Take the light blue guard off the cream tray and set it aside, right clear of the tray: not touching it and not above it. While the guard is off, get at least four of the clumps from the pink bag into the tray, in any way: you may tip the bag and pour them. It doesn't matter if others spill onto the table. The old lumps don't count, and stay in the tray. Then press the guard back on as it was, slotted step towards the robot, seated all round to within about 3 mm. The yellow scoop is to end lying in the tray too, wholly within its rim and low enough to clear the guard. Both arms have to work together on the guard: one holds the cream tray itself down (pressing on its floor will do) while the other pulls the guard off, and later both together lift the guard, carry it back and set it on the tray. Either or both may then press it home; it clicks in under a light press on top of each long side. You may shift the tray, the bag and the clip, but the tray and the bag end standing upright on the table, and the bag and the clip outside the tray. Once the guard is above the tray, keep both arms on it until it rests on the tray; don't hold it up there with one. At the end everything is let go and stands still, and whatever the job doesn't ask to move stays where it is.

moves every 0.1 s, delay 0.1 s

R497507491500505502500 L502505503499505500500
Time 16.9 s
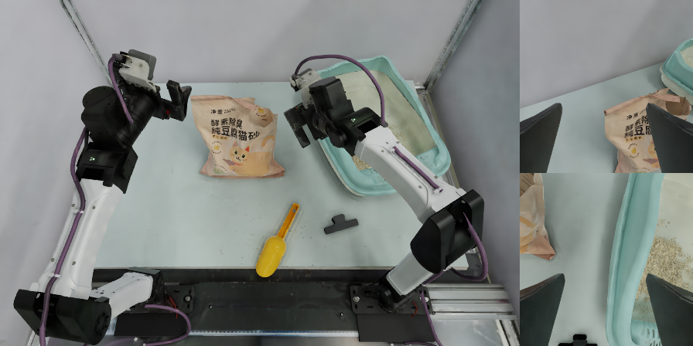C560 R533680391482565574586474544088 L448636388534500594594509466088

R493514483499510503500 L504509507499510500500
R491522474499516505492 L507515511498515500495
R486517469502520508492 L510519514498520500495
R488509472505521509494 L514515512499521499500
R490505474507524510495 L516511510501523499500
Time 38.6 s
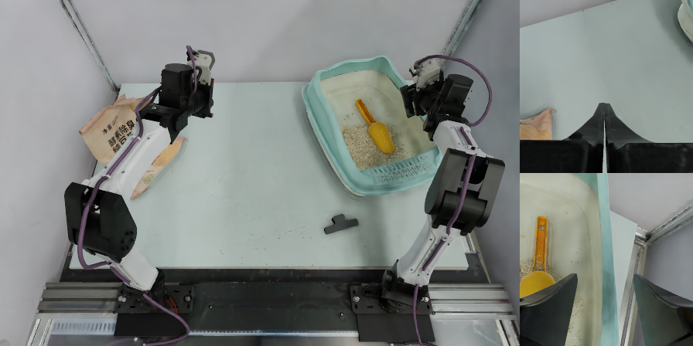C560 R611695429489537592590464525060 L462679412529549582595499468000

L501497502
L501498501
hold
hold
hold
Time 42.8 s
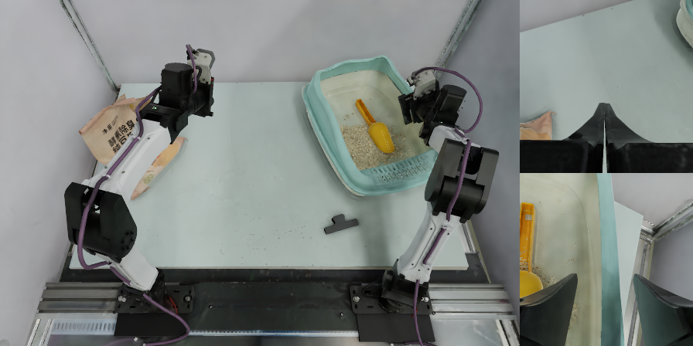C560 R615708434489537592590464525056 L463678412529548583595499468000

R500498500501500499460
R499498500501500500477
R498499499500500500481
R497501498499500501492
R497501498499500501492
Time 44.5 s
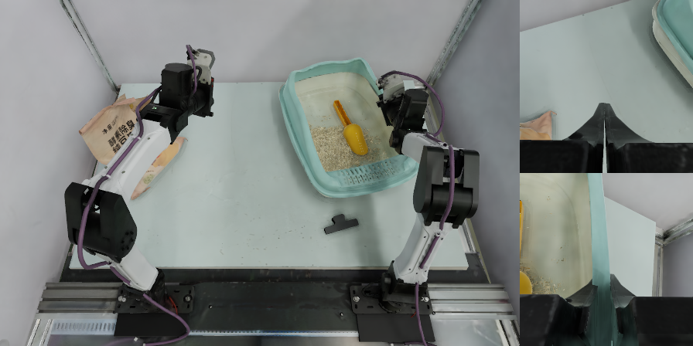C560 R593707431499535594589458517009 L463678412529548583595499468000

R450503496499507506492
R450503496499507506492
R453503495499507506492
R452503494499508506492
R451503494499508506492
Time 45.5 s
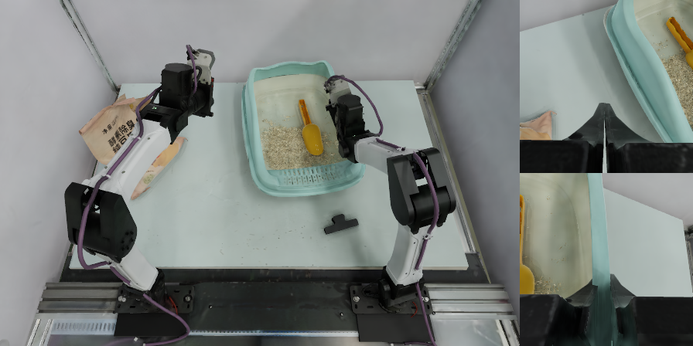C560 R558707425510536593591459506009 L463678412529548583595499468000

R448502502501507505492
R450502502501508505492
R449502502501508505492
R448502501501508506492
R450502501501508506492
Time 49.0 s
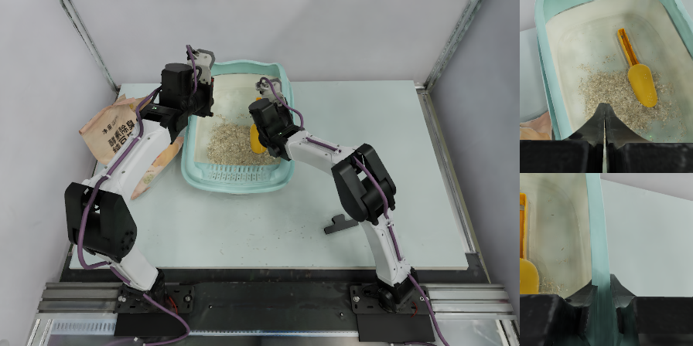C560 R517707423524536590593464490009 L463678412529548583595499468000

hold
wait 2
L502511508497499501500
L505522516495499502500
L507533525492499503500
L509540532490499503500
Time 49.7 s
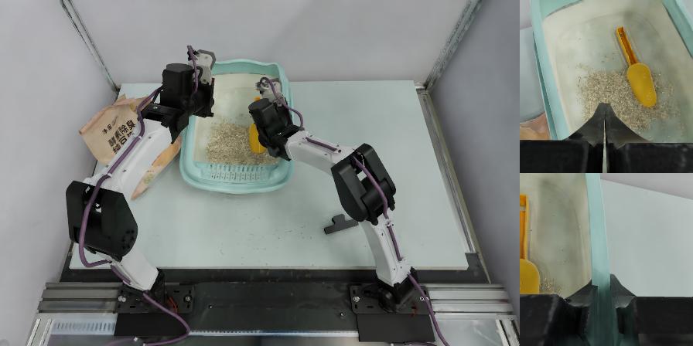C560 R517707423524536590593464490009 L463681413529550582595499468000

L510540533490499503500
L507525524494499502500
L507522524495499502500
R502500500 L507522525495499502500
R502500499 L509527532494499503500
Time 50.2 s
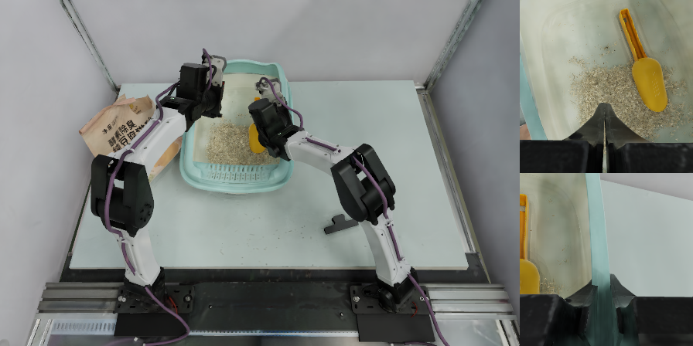C560 R517707423523536591593464491009 L466695423527561575595499468000

R502500499 L507526525494499503500
R503500499 L506533522493499503500
R502500499 L506533521493499503500
R502500499 L508533527494499503500
R502500499 L508539528494499503500
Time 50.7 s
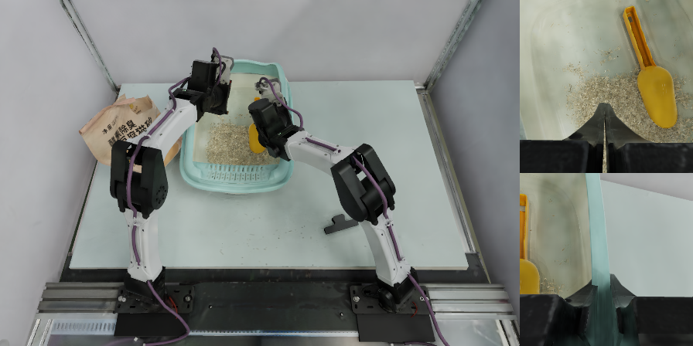C560 R517707423523536591593464491009 L469706432525567570595499468000

R502500499 L507546524494499503500
R502500499 L506543519494499502500
R502500499 L506541518497499502500
R502500499 L506537518
R502500499 L506533518
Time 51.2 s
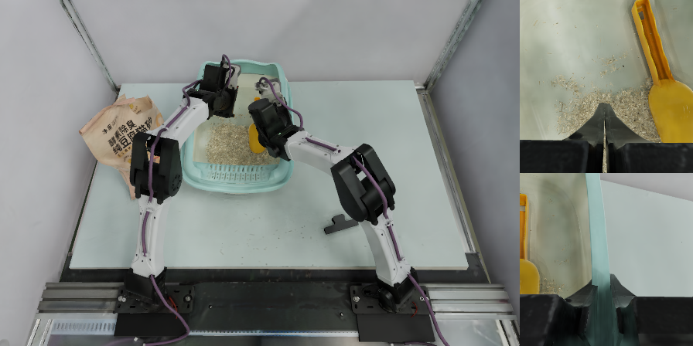C560 R517707423523536591593464491009 L470723438522573564595499468000

R502500500 L506521517
R502500500 L505515517504499499500
R502500500 L504510516505499499500
L505510517505499499500
L504514515504499499500
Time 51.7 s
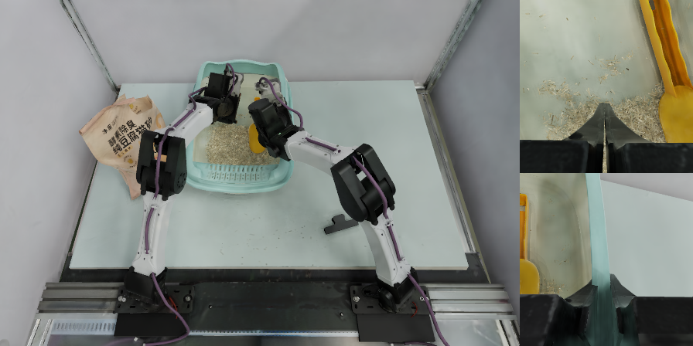C560 R517707423523536591593464491009 L471731440522573564595499468000

L503514512
L503512511
L503509510503499499500
L502510509503499499500
L502514508
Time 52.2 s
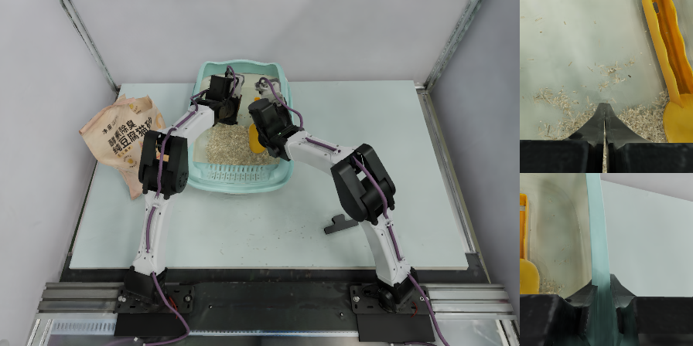C560 R517707423523536591593463491009 L471734441522573565595499468000

L501518506
L501519504
L500519503
L500517502
L500515502
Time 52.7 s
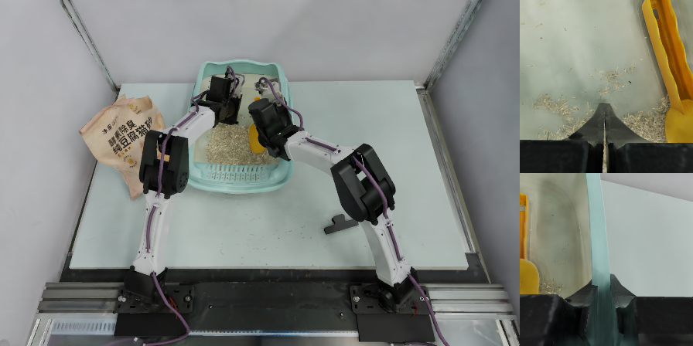C560 R517707423523536591593463491009 L472734443523571566595499468000

L500514502
L500514502
L500513502
L500509501
L499507499
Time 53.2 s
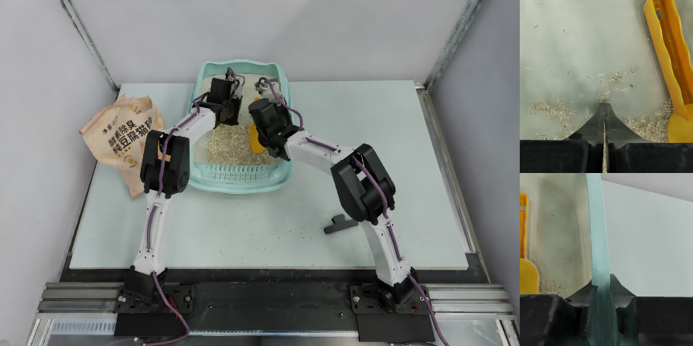C560 R517707423523536591592463491009 L472736444523570567595499469000

L499507498
L499507497
L499507497
L499507497
L499507497
L499507497
L499507497
L499507496
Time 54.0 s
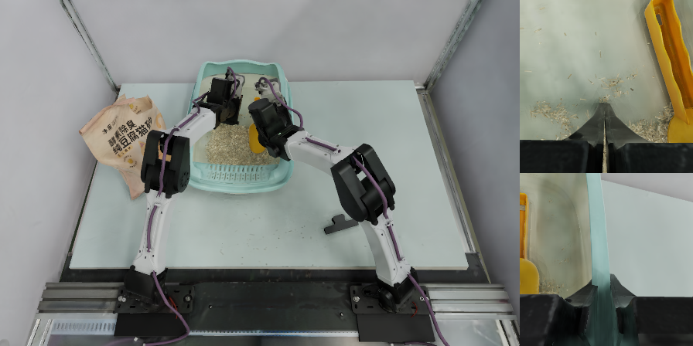C560 R517707423523536591592463491009 L472736444523570568595499469000

L499507496
L499506496
R501495499 L499507496
R501489499 L499506495
R502480499500500502492 L499506495
R503470499 L499506495
R503461499502501504492 L498506496
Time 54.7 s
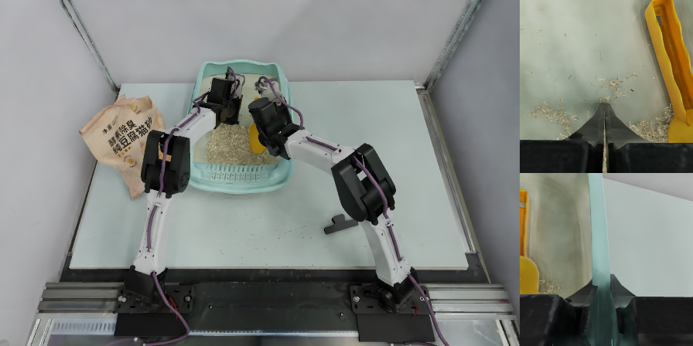C560 R517707423522538590592462493009 L472736444523570568595499469000

R504452500503500504492 L498506496
R504443501504500504492 L498506496
R504434502506500505492 L497506496
R503438501507500505492 L497506496
R502442501510501506492 L496506496
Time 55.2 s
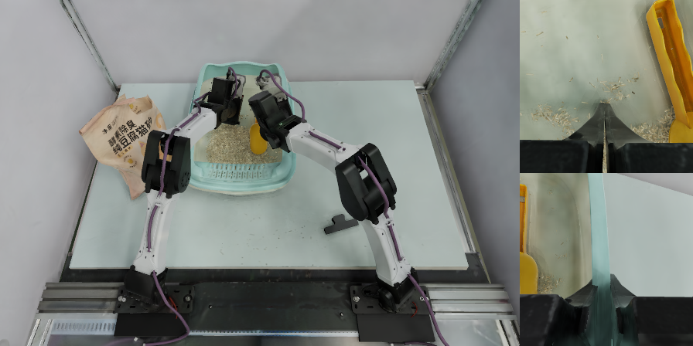C560 R518705422522545587592461496009 L473736444523570568595499469000

R501445502512502507492 L497506496
R501445502512502507492 L497506496
R501445502512502507492 L498506496
R501445502512502507492 L498506496
R501446502512502507492 L498506496
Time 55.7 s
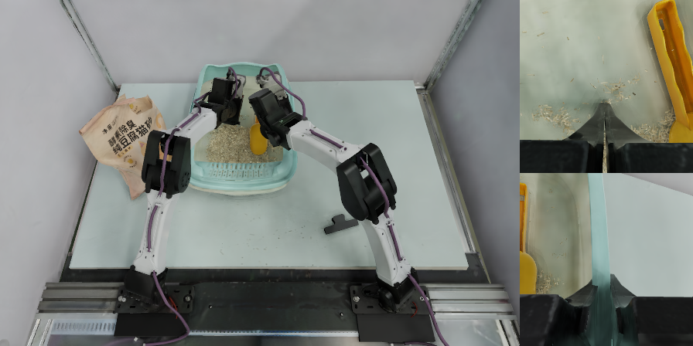C560 R518704422522546586592460497009 L473736444523570568595499469000

R500448502512502507492 L498506496
R500452503512502507492 L498506496
R500470503509502505492 L498506496
R498501503503501501492 L498506496
R497527503496500497492 L498506496
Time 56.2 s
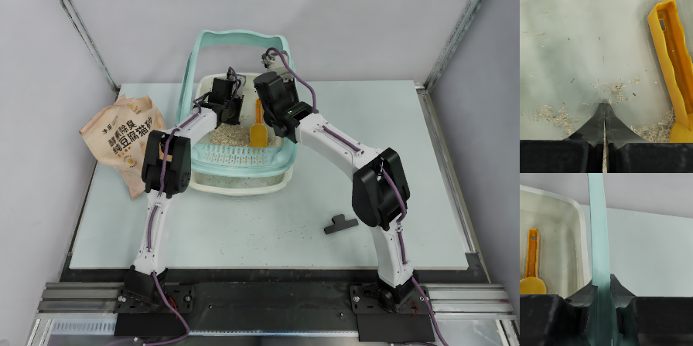C560 R519683422520534592595470490009 L473736444523570568595499469000

R498536502493500496492 L498506496
R499536502493500496492 L498506496
R499531501494500496492 L498506496
R501521500496500498492 L498506496
R502509498 L498506496
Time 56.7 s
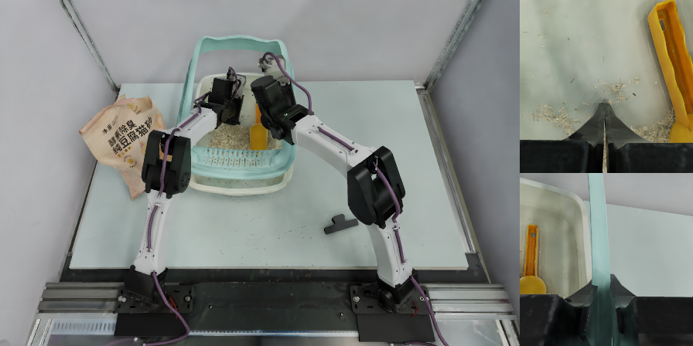C560 R518689423521536591594467491009 L473736444523570568595499469000

R501501498 L498506496
R501497499 L498506496
R500496500 L498506496
R501497500 L498506496
R501497500 L498506496
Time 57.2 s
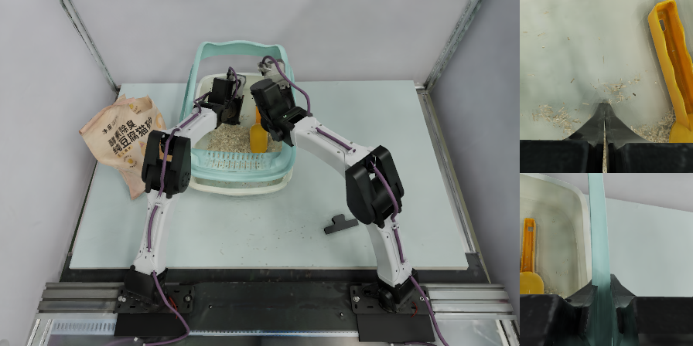C560 R518691423522537590594466491009 L473736444523570568595499469000

R501497500 L498492495
R500496500 L498478495
R500496500 L498463494
R500496499 L499447494
R500496500 L500434497501499500500
R500496499 L502431503505499499500
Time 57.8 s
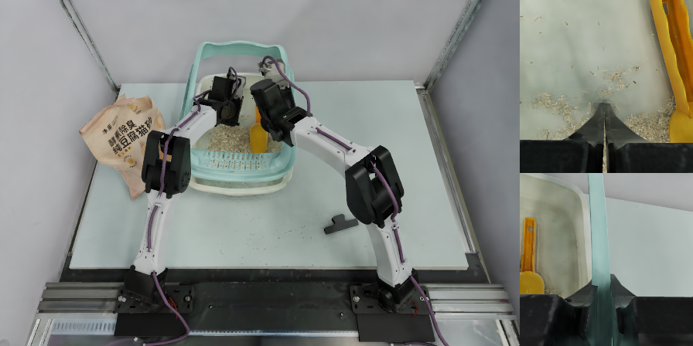C560 R518691423521537590594467492009 L472736439520578559595499469000

R500496499 L503417508511499497500
R500496499 L504422514514499495500
R501496500 L505426517516499494500
R501497499 L507424522519499493500
R501497499 L509421526521499493500
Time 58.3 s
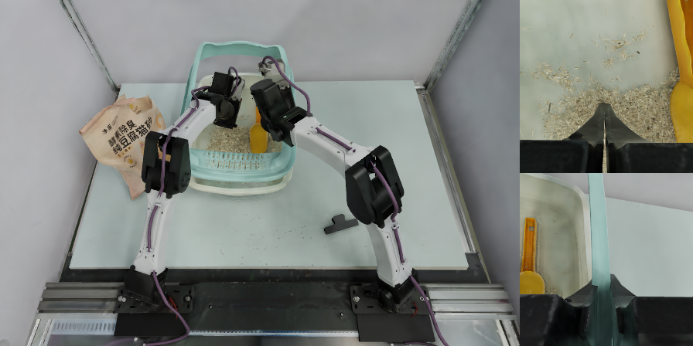C560 R518692423521537590594467492009 L470735434517584552595500470000

R500497499 L509421527521500493500
R500496500 L509421527521500492500
R500496500 L509423526521500493500
R501497500 L508431522519500493500
R500498500 L506431513516500494500
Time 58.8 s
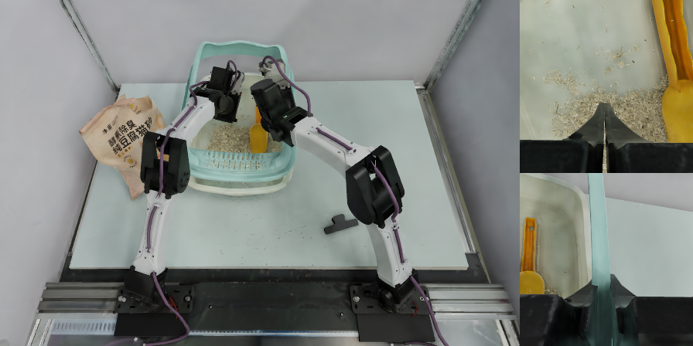C560 R518691423521537590594467492009 L470727437518579558595500470000

L502437504512500496500
L501457499506500498500
L497467489504500499500
L494476479501500499500
L491479470500500500500
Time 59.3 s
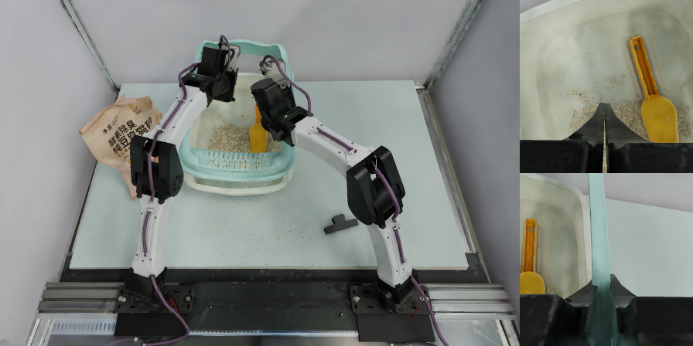C560 R518691423521537590594467492009 L471703440522567571596499471000

L493484476
L493481478503500499500
L493485477504500499500
L491489470503500499500
L493492477
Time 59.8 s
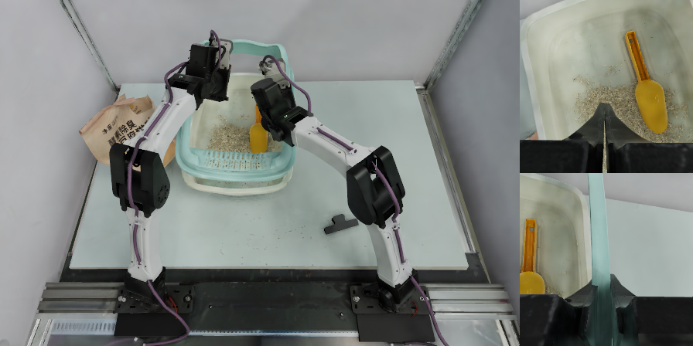C560 R518691423521537590594467492009 L468691430523563574596499471000

L493484480505500499500
L493483480505500498500
L491486473504500499500
L493492479
L491489479504501499514
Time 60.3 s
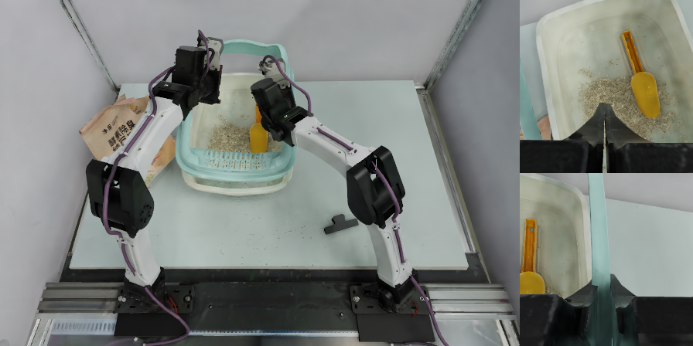C560 R518691423521537590594467492009 L465679421525556579596499471000

L488490480504501499507
L485493474503501499506
L488497481
L482495483505502499509
L477499483506503498510
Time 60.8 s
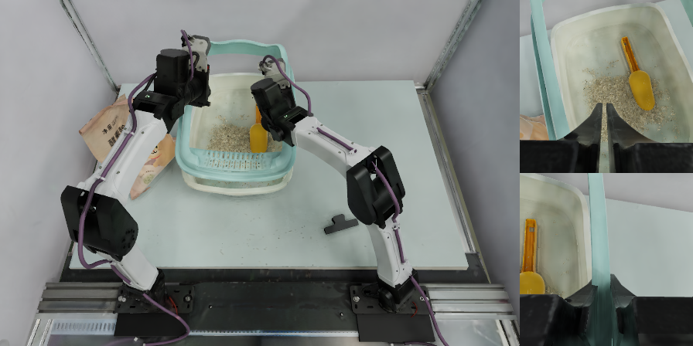C560 R518691423521537590594467492009 L461667411525547584596499472005

L472504479506504499508
L479504486504504500500
R509502499 L479499488507506500517
R518503498 L477503490508507499517
R526504497 L468511486507507499512
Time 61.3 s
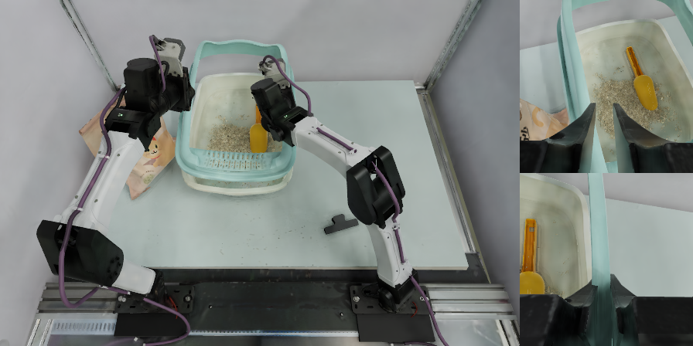C560 R518691422521537590594467492009 L451659403527536589596498472024

R523499499 L476512490505507500500
R530491501502500500492 L479505490507508500517
R535488501503500501492 L480504490508509500517
R542490498 L473509487508509499513
R535491499 L476511491506508500500
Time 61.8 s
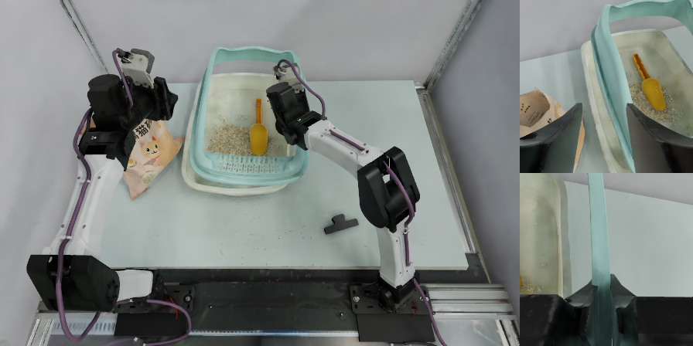C560 R531694420523540589593466491009 L436655396529524593596498471046

R535491500503498500492 L478509491507509500515
R534493501503498500492 L478510491507510499515
R539497498502497499492 L471513489507510499511
R532497500501497499492 L476514492504508499500
R534495501 L478514493504509499508
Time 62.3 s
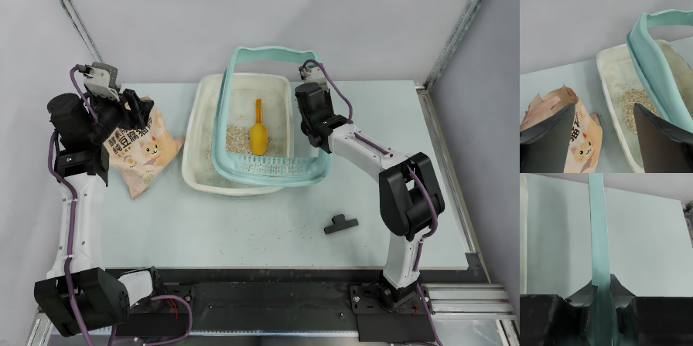C560 R547693418524540588593465490009 L421652390530511595595499469061

R534494501502497499492 L477517494503510499508
R538496498502497499492 L468522492502509498506
R532497499502497499492 L472524495500507498500
R533496500502498499492 L475527498498508498500
R533496500502497499492 L473533501496509497500
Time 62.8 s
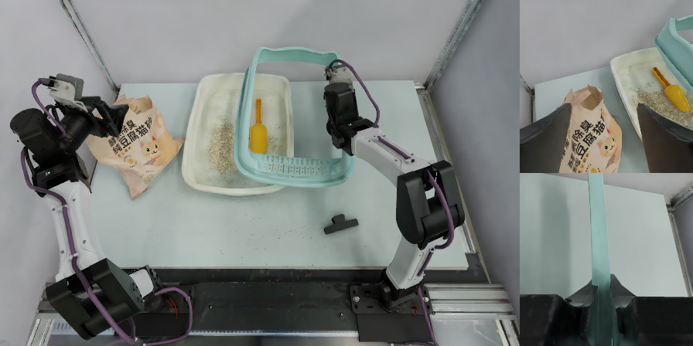C560 R561692417526540588593465489009 L410649386533503594594504467068

R538498499501497499492 L464539503495507497500
R531498499501497499492 L467538503494505496500
R533497500502497498492 L469536502495506497500
R532498500502496498492 L469535501495507497500
R538500499501495498492 L460536501495506497500
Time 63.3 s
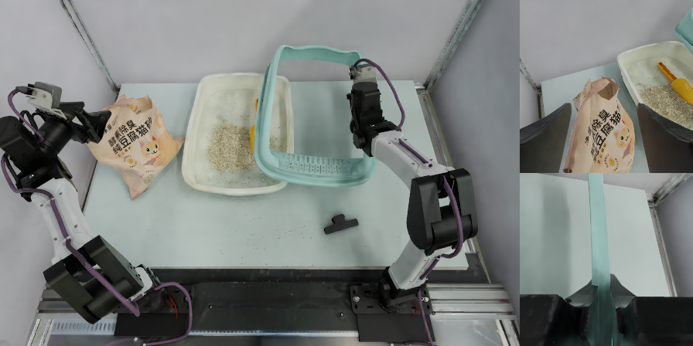C560 R575692416528540587593465487009 L398653385535503593593503465068

R530499500501496499492 L466533502495505498500
R533498500502496499492 L481524503497505499500
R532498500502496498492 L495517502499505500500
R536500499501495498492 L499514503499505500500
R528500500501495498492 L498515503498504499500
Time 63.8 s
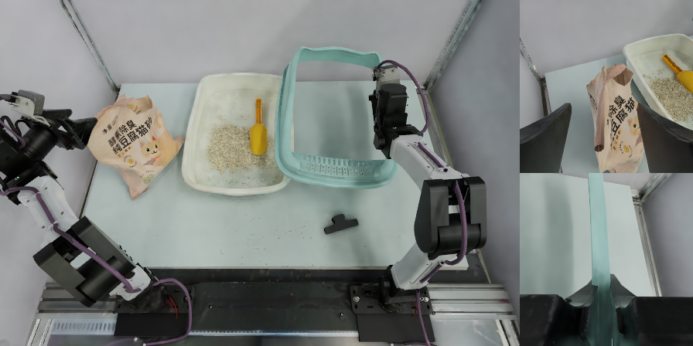C560 R592692414528540587592464487009 L389658384537504593593501463068

R531499499501496498492 L498517503497503498500
R531500499501495498492 L497517503497503498500
R536500499501494498492 L496516503497502498500
R529500500501495498492 L497514503497501498500
R528510500501495498492 L498509501
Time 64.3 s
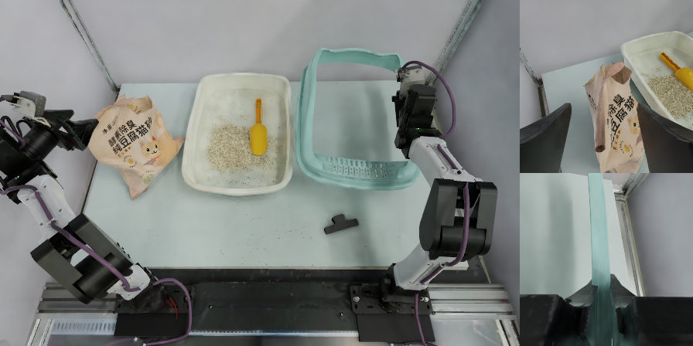C560 R606692413530541586592464486009 L389660385539505592592500461068

R523520501501494498492 L500504499
R525529501501493499492 L501503499
R518541503500494499492 L501503499
R512550505500495499492 L501503499
R501559508499495499492 L501502499
